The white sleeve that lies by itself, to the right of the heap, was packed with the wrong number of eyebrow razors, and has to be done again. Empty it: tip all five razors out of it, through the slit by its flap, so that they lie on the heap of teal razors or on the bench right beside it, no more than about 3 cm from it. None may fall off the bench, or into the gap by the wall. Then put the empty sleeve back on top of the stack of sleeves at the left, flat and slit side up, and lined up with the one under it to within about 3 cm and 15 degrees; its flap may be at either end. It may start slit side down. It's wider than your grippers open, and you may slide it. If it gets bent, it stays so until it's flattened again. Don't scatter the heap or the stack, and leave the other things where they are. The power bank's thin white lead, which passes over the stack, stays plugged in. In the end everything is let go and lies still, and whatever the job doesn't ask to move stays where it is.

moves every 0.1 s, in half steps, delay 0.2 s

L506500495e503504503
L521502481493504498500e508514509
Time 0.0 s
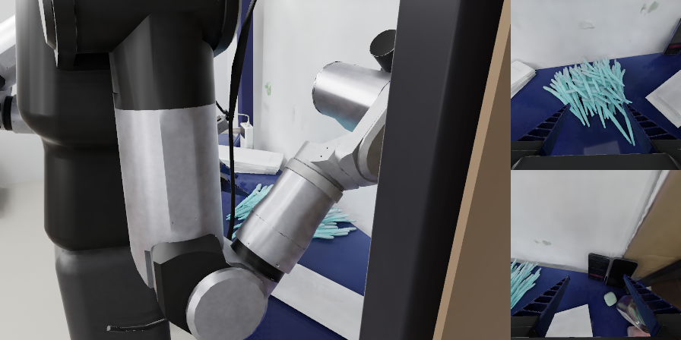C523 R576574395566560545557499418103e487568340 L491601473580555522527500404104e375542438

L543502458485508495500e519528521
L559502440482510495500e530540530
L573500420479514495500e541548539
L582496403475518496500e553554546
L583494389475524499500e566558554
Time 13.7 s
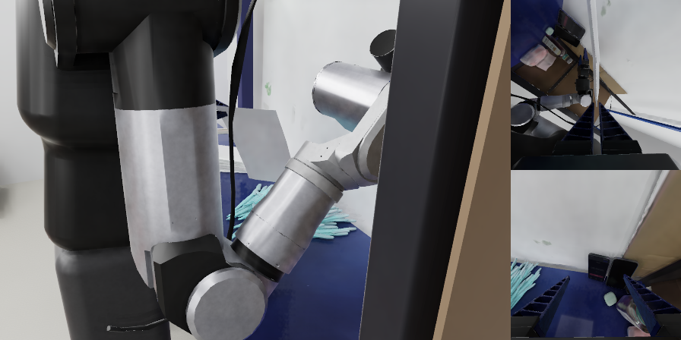C523 R576574395566560545557499418103e487568340 L486546428594497466524435572011e397516505

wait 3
L503514521507490502490
L508526547513480505490
L512546581519466509490
L515560605528454513490
L516564613528450513490
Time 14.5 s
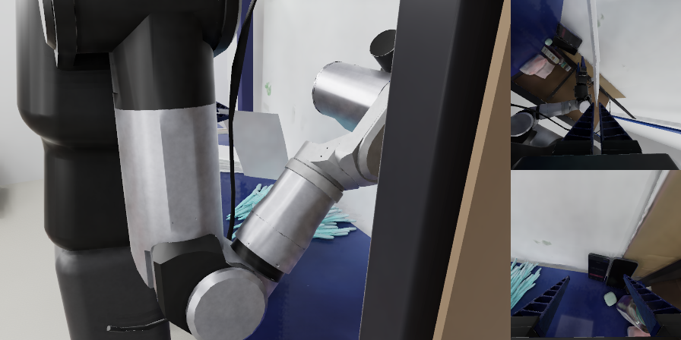C523 R576574395566560545557499418103e487568340 L487549434597502476518431570011e395517504

L516562613528452513490
L516562613528452513490
L516560613526452511490
L515548590522462509490
L510534567517472506490
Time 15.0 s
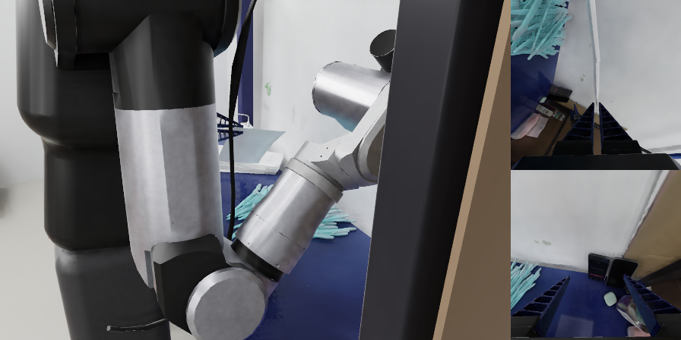C523 R576574395566560545557499418103e487568340 L492566463597514522500416554011e390525498

L507516534510486502490
L502504511e493508490
hold
hold
hold
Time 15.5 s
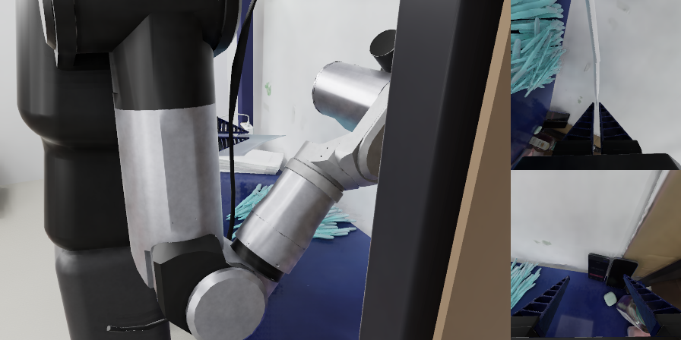C523 R576574395566560545557499418103e487568340 L493572474591515539495411545011e389532493

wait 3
L506512521503490506490
L511524544504480513490
L518538576509468519490
L524548597512458525490
L527554606513454526490e528580442
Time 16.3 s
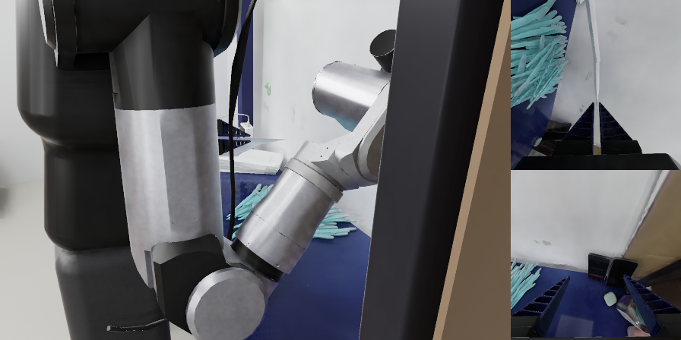C523 R576574395566560545557499418103e487568340 L494576481585520549498409542011e391536490

L527552606513454526490e538586429
L521556608512454527490
L524552609513454526490
L525550604514456528490e597570440
L523550599513458526490e603560435
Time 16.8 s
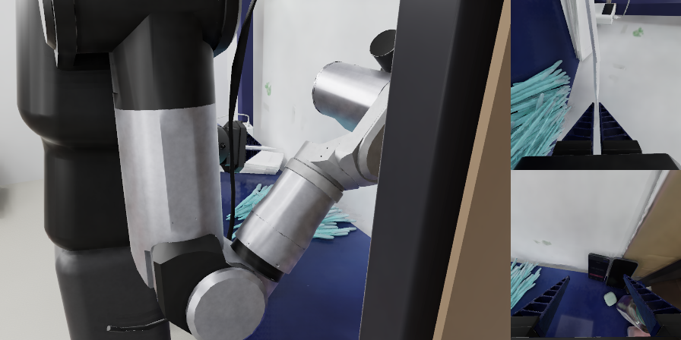C523 R576574395566560545557499418103e487568340 L500591508551531580507406532011e402555477

L511542574509468519490
L509524549507480513490
L503512521503490506490e527512476
L501504507e507508478
L496504501
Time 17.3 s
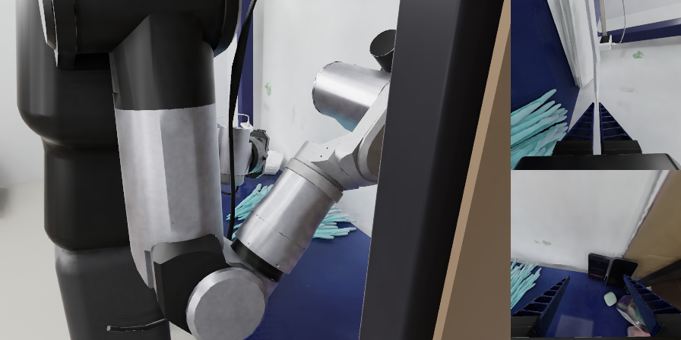C523 R576574395566560545557499418103e487568340 L505601526522529593515405527011e422566468

hold
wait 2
L501504516501502501490
L503506533503502500490
L506510560507502499490e505498506
L511514577510504499490e511498512
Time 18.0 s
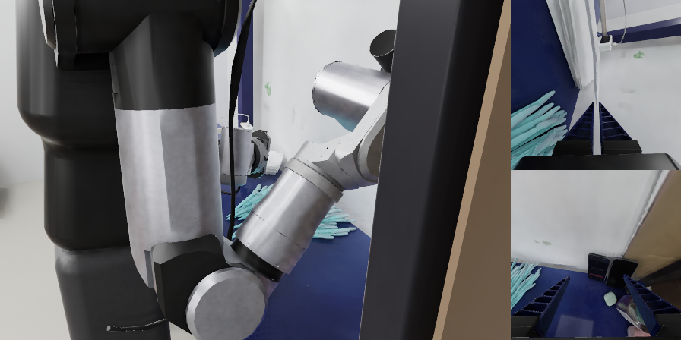C523 R576574395566560545557499418103e487568340 L505602529522529593515405526011e423566467

L505518585508502500490
L506516584510502499490
L506520560509502498490
L503526538508500500490
L502526520
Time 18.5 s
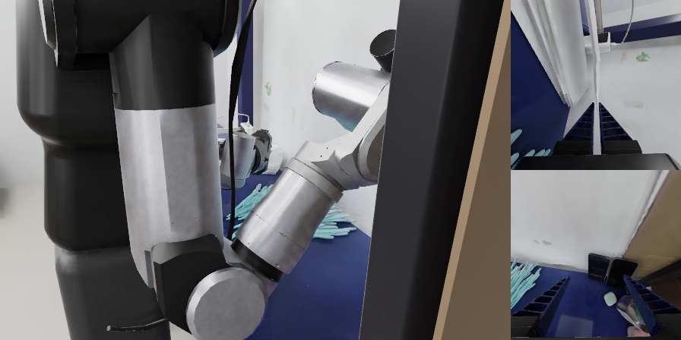C523 R576574395566560545557499418103e487568340 L507606547525522594514403519011e426565472

L504526507503502500490
L504514502
L503506500
hold
hold
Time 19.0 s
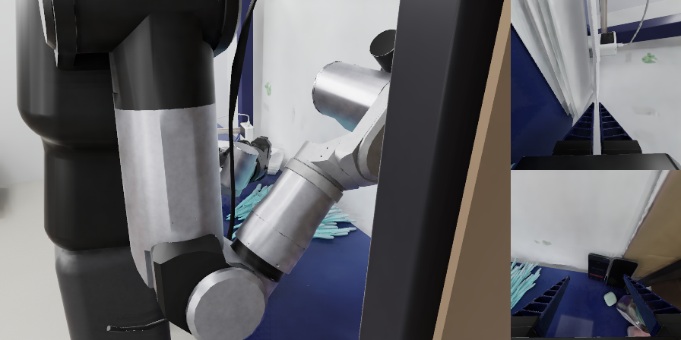C523 R576574395566560545557499418103e487568340 L507611552525518595514402515011e430565473

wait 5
L500498500499500501515
L500496500496500501515
L500494503487500504516
L498494504481498506506
L501494501469498507500
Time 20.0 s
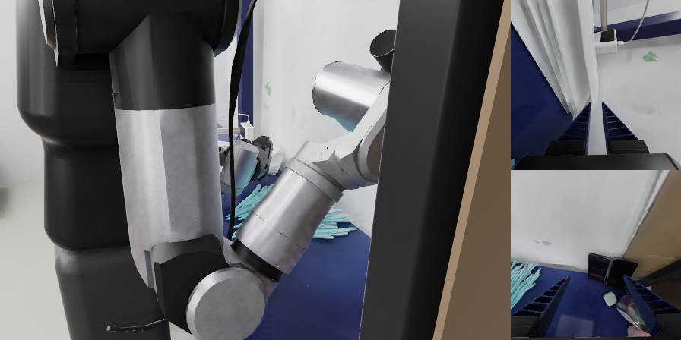C523 R576574395566560545557499418103e487568340 L508611551526522594515403518025e430564473

L500502497457500510500
L496490484469500504500
L491486467483500502500
L487474447491500502515
L483458437497500500515
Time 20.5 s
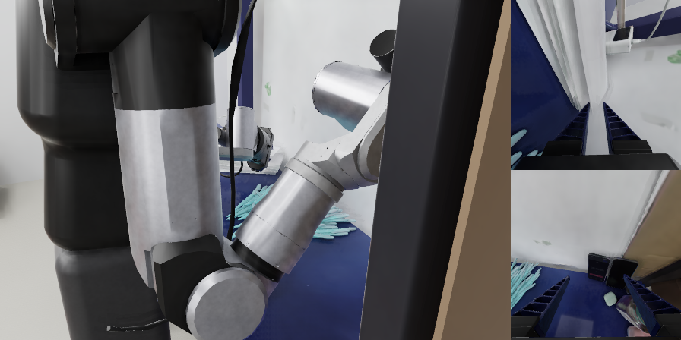C523 R576574395566560545557499418103e487568340 L507611549522548585522413544029e425563476

L486436431499502499509
L484422433e481516452
L494434449e494518449
L493458469
L495480488
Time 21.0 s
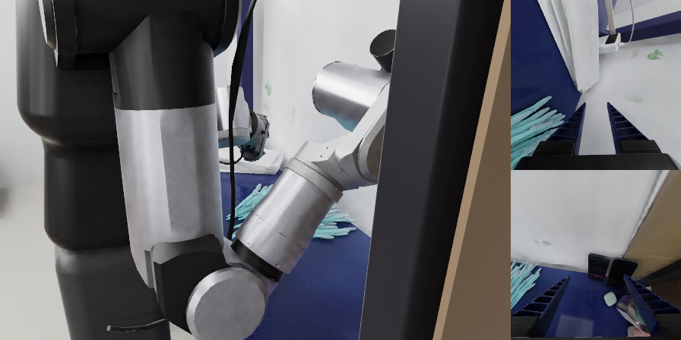C523 R576574395566560545557499418103e487568340 L503597533522550584523414545043e420565470

L499492496
hold
hold
hold
hold
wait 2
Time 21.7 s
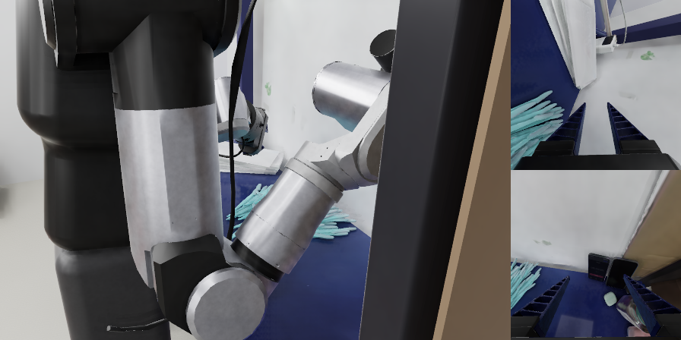C523 R576574395566560545557499418103e487568340 L503593531522550584522414546043e420566467

hold
hold
hold
hold
hold
